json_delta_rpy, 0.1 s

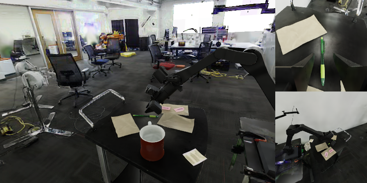R 547 -71 50, 64 18 -74, 27 -96 0, 43. Camera 285 538 453, 42 -81 -41, -90 -44 -4

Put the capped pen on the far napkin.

{"arm": {"position": {"x": 1.2, "y": 1.2, "z": -10.4}, "grip": 0.37}}
